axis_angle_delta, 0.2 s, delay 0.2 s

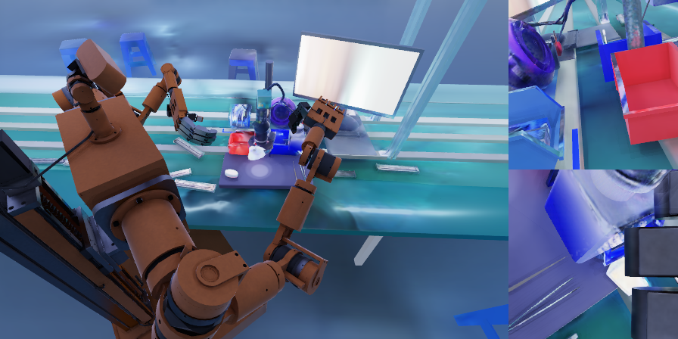R 631 8 211, -36 35 -86, -84 27 47, 32, tips -132 -51 133, -147 -105 128, -106 -117 123, -85 -143 112. L 405 428 102, 93 2 -37, 14 -94 31, 121, tips -131 38 143, -217 178 106, -191 209 105, -162 233 93. Camera 9 -557 845, 40 56 -72, 82 -58 0

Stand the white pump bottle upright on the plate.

right position: -3.2 -2.6 -4.7; rotation: -0.34 0.46 0.82 1.8; gripper: 3.1; thumb: 0.0 0.0 0.0; index: 0.1 0.0 0.1; middle: 0.1 0.1 0.0; ring: 0.0 0.0 0.0
left rotation: 0.89 0.45 -0.12 0.1; thumb: 0.0 0.0 0.0; index: 0.0 0.0 0.0; middle: 0.1 0.0 0.1; ring: 0.0 0.0 0.0
